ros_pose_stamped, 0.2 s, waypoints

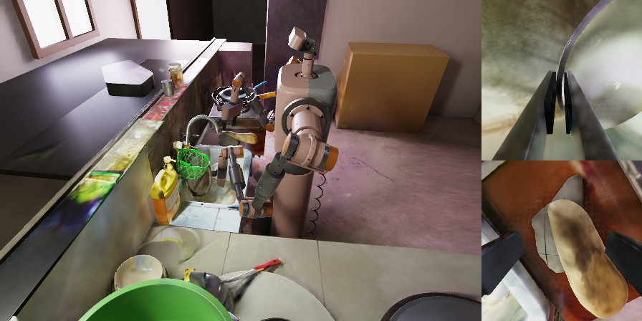R 390 -435 232, 20 -12 -97, -54 -84 0, 77. L 376 -96 71, 16 -40 -90, 8 -90 42, 7. Camera 92 1125 1059, 12 -82 -56, -99 -14 0
right_pose: {position: {x: 0.3901, y: -0.4349, z: 0.2315}, orientation: {x: 0.953, y: -0.279, z: 0.113, w: 0.031}}
right_gripper: {position: 0.0772}
left_pose: {position: {x: 0.3761, y: -0.0961, z: 0.0714}, orientation: {x: 0.973, y: 0.058, z: 0.069, w: 0.212}}
left_gripper: {position: 0.0069}

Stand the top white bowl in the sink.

right_pose: {position: {x: 0.3899, y: -0.4354, z: 0.2310}, orientation: {x: 0.951, y: -0.284, z: 0.116, w: 0.033}}
right_gripper: {position: 0.0780}
left_pose: {position: {x: 0.3723, y: -0.0965, z: 0.0544}, orientation: {x: 0.973, y: 0.062, z: 0.066, w: 0.212}}
left_gripper: {position: 0.0255}
